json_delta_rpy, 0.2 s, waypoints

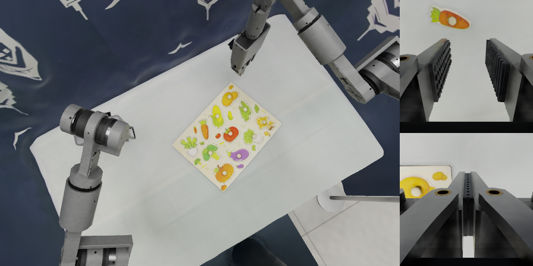R 584 -233 70, 0 1 -100, 32 -95 -1, 0. L 550 187 122, 13 2 -99, -23 -97 -5, 30. Camera 312 63 838, 20 -11 -97, -49 -87 0

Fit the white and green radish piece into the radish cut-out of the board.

{"right": {"position": {"x": -0.8, "y": 2.0, "z": -0.3}, "rotation": {"roll": -0.1, "pitch": 0.0, "yaw": -0.2}}, "left": {"position": {"x": -10.9, "y": 72.6, "z": -18.7}, "rotation": {"roll": 2.4, "pitch": 4.5, "yaw": 2.0}, "grip": 0.40}}
